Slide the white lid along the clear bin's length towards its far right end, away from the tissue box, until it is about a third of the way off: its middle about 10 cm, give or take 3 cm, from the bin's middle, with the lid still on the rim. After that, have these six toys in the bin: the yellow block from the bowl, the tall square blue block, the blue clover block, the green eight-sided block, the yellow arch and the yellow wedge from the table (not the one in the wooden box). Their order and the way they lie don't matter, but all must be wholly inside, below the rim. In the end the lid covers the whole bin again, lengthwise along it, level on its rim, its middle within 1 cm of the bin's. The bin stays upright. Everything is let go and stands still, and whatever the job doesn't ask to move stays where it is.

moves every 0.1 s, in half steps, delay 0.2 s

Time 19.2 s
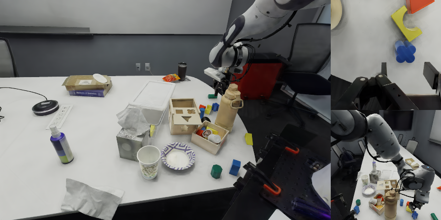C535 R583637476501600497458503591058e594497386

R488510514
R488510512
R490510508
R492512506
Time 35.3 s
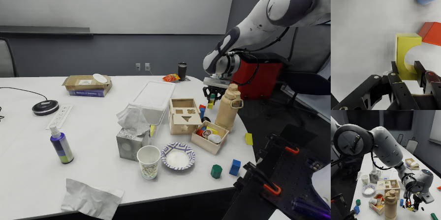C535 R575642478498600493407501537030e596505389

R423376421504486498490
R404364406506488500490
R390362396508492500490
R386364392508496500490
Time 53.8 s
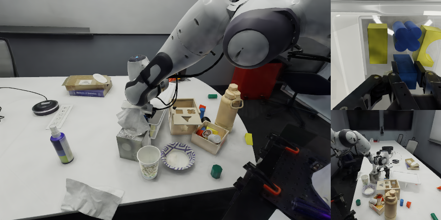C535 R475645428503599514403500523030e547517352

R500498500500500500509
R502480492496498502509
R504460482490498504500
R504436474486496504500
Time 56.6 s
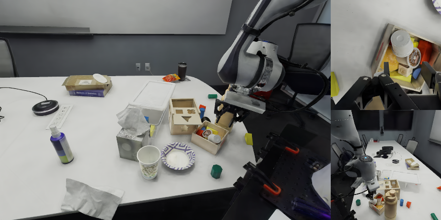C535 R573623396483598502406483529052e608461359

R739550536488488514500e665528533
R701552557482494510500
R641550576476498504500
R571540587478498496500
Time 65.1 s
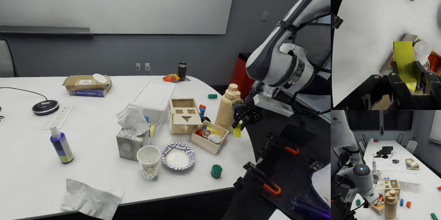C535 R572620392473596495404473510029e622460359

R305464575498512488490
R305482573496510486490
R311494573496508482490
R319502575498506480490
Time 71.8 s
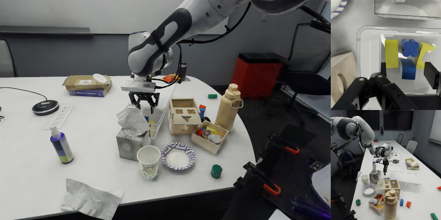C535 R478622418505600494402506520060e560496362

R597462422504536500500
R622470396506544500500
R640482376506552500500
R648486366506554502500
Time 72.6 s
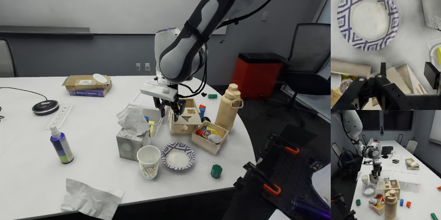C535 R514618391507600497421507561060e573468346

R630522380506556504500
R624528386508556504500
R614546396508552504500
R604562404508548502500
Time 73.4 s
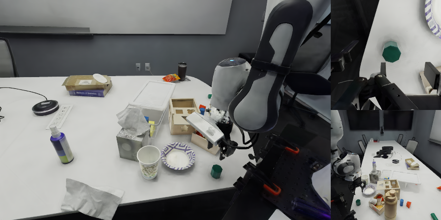C535 R553632358508600499455504589060e574463338

R486546508502508504500
R476532514502506504500
R468522515502504504500
R464516517502504506500
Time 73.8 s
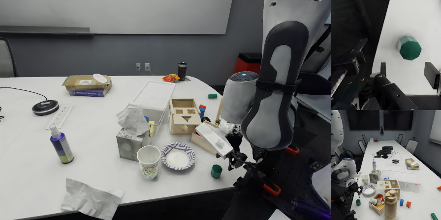C535 R558637356508600499458504591060e570467340

R464514517502504506500
R464514517
R472514516
R482512512
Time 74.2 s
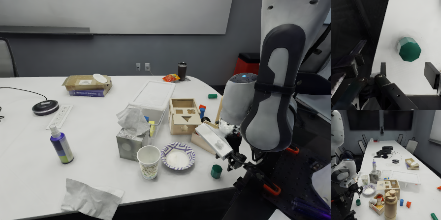C535 R555637356507600500459503591060e569468341

R492508508
R498504502
hold
R502496500
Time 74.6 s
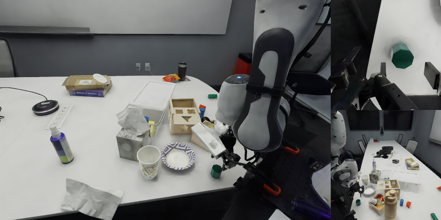C535 R553639358506600500460502592060e568470342

R502494500
R502494500
R502494500
R502494500
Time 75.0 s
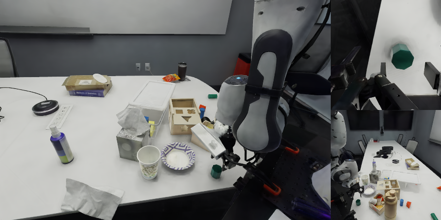C535 R553639358506600500460503591060e568470342

R502494500
R502494500
R502494500
R502496500
R504496498
R504496498
R504498498
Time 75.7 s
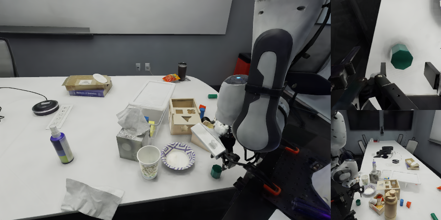C535 R553639358506600500459502591060e568470342

R504498498
hold
hold
hold
hold
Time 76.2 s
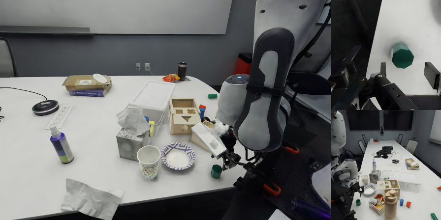C535 R553638358506600500459502591060e568469342

hold
R496518502500510500500
R494534504498522502500
R494552504498526502500
R492568502500526504500
R492574500500520502500
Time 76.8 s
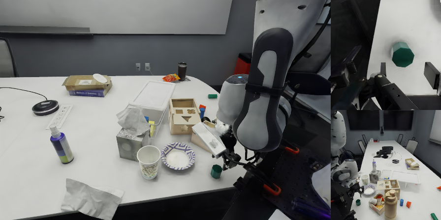C535 R554639358506600499465503594060e568471344

R490576496500514502500
R488568496500508502500
R486558496500506502500
R486544498500506502500
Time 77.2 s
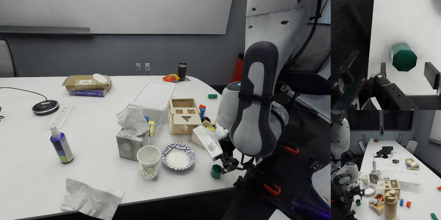C535 R555646358505600499470502595060e564477348

R486534498
R486526498
R486522498
R486520496
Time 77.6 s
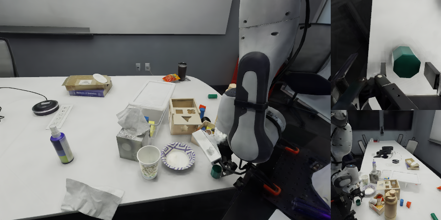C535 R555649359505600499471502596060e562481350

R488520496
R490518496500504500460
R494514498500502500460
R496508500500502500460
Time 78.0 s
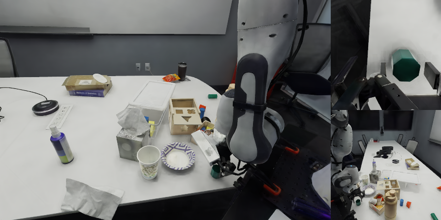C535 R553651358504600499472502596052e561482351

R498500500500500500460
R500468500500498498462
R498438502500496498462
R478404518500490498462
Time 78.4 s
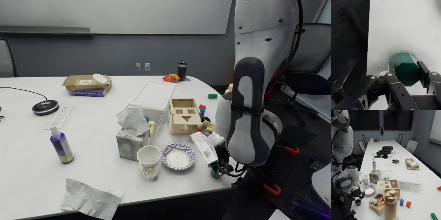C535 R553652358504600499473502596038e561482351

R460374529498482496490
R431356551496468496490
R409348563496458498490
R393354574496450502490
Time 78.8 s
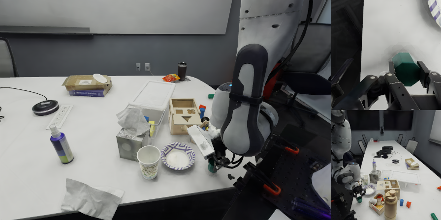C535 R547642363505600499468502595038e566474346

R391366582496446502490
R393388588496444500490
R390406592496442498490
R384426598496440498490
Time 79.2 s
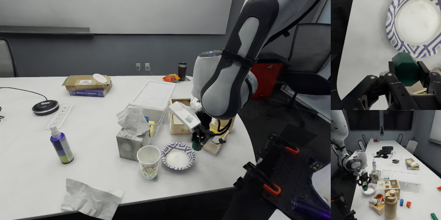C535 R528623375502600499447502585038e574464339

R378440604496440496490
R374454610496440496490
R370468614496440496490
R366482616496440496490
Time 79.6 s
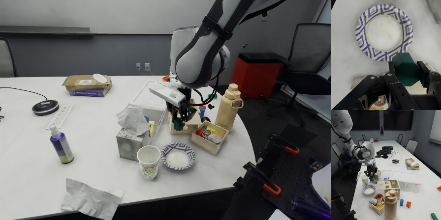C535 R509611390500600498426502568038e574465341

R364492618496440496490
R368504614498444496490
R374512608498446496490
R392528594498454496490
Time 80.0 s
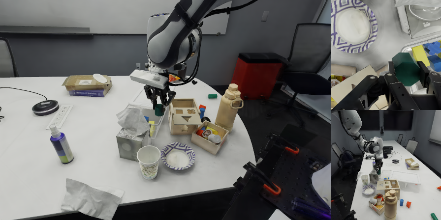C535 R487607407500600496410501543038e567476350

R407538580500460496490
R435562561502470498490
R455578543502476498490
R476602526500484496490
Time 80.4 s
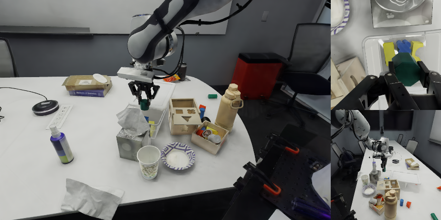C535 R474612417499600496404500529038e561489357

R486616516500488496490
R492608510498490496490
R494594508498492498490
R494564508498492498490
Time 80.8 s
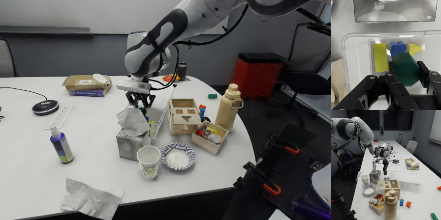C535 R473629418500600493403501525038e557503361

R494538508500492498490
R492514508502492498490
R494498506502492498490
R496490504502492498490
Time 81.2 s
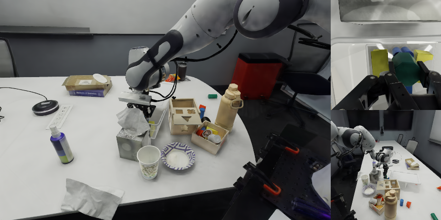C535 R472639418500600492403502525038e555512363

R498488504502492498490
R500490502502492498490
R502492502502492496490
R504492500502494496490
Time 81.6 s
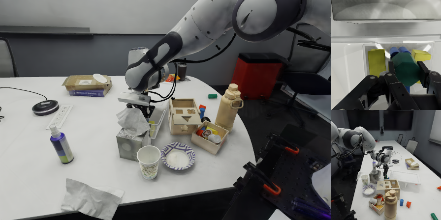C535 R471639419499600492403501525038e555513363

R504494500
R504496498
R504496498
R502496498
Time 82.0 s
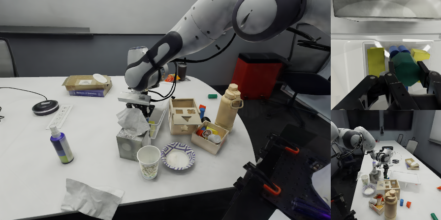C535 R472639419500600493403502523038e555513363

hold
hold
hold
hold
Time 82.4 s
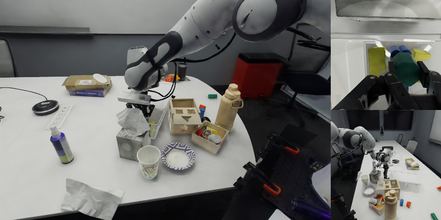C535 R472638419501600493402502522038e555513363

hold
R504498502
R504498502
R504498502500500500514
R504498500500500500509
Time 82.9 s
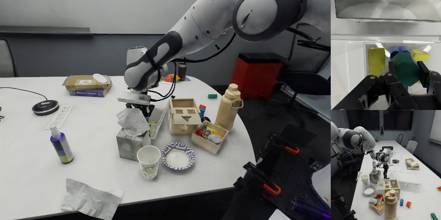C535 R472638419501600493402502522038e555512363

R506476496504502500509
R508452494508502498500
R510430492510502498540
R512416490512502500540
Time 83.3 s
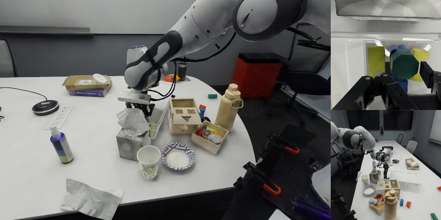C535 R471636419501600494402502522047e555510362

R516418490508502500537
R520426492506502498528
R522436518504502498518
R521446540502502496509
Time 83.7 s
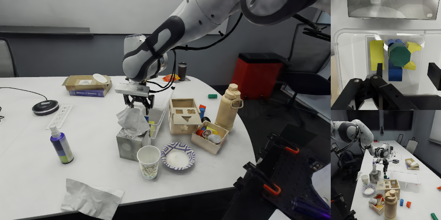C535 R471624420501600498402501522078e556502360

R527472584506502496500
R528494620508500498500
R526524632510498500500
R522550634512498502500
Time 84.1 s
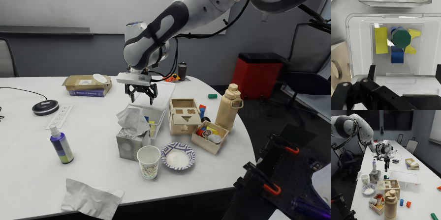C535 R476615431504600503403503523088e558500362

R510570602510498502500
R501578570508498504500
R487572540506498504500
R482560524506496506500
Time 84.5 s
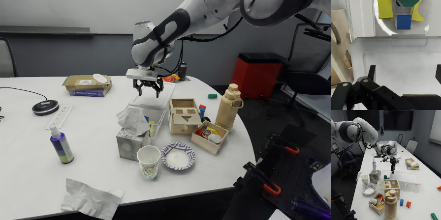C535 R481620445505600506403503524088e559506365

R480540518504496506500
R482526516504498506500
R484516514502498506500
R486514514502498506500
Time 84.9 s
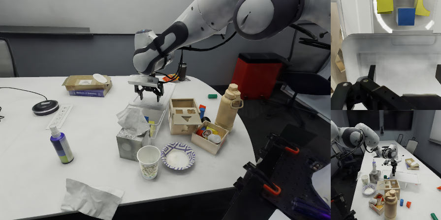C535 R481626446505600507403503524088e558511367

R486516512502498506500
R488518512
R490518510
R492514508
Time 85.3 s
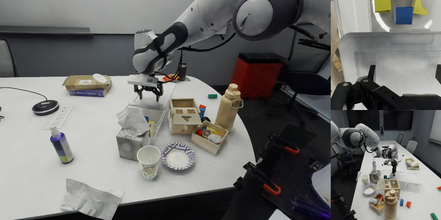C535 R480626447504600508403502524088e558512367

R494508504
R494500500
R496496498
R498494496
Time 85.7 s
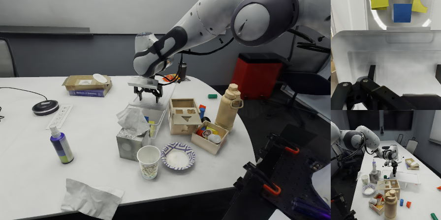C535 R479628448502600509403500523088e558515368

R500496496
R502498496
R504498496
R504498496
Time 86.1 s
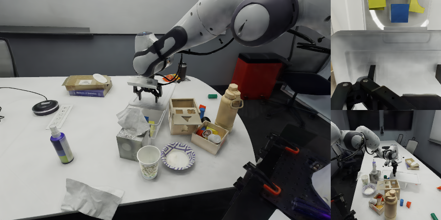C535 R479628448502600509403500523088e558515368

R504498496
R504498496
R504498496
R504498496
R504498496
R504498496
R504498496
R504498496
R504498498
R504498498
R502498498
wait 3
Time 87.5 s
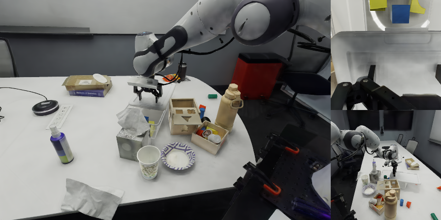C535 R479628448502600508403500523088e558514368

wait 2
R500504484
R500510470
R493508446
R485504430504500500500
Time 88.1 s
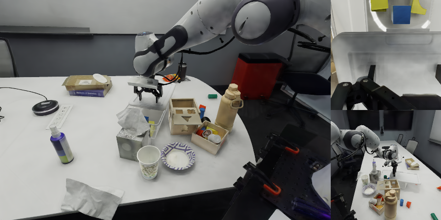C535 R480628446502600508403500523088e558513367

R479500418
R479498410
R483498412
R487498416506504498500
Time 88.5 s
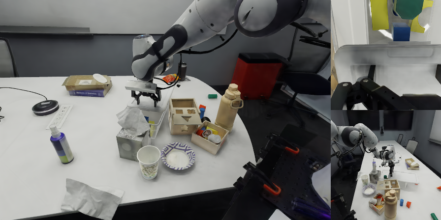C535 R476629433501600507402500522088e556507363

R491498422506504498500
R491498426506504500500
R491500434
R491500444504502500500
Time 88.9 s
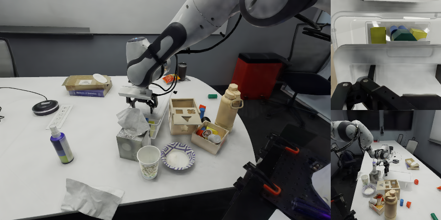C535 R473629422502600507402500522088e554502358

R493500458
R494500472
R494500488506504500500
R496498500506504500500
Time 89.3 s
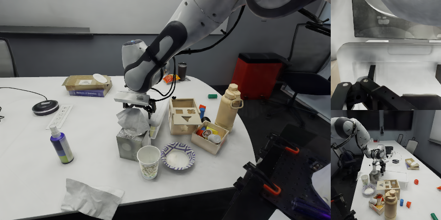C535 R472629412502600506402501521088e553499354

R496498508506504500500
R496496512506504502500
R496498514506504502500
R494498514506504502500
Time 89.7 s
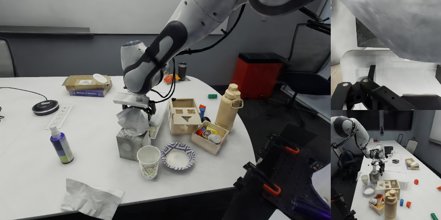C535 R472629411503600506402501522088e553498354

R496498510506502500500
R496500506
R496500502
R496500500
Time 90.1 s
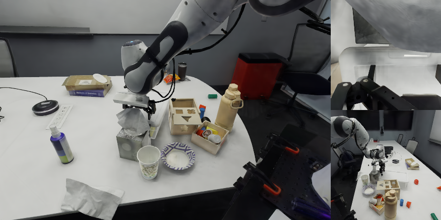C535 R472629412502600508403500523088e553498353

hold
hold
hold
hold
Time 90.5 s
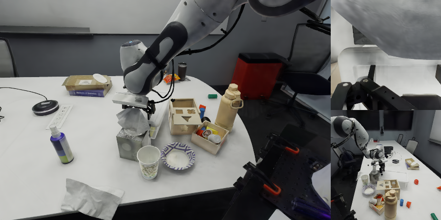C535 R471628413502600509403500523088e553497353

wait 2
R498480502
R498456502
R498420500
R502392498
R510386494
R516392490
R520418486
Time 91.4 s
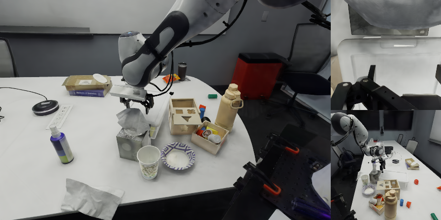C535 R469617414500599510403498523088e555493352

R520442484496498496500
R518470484496498496500
R516488486496498496500
R514496486496498496500
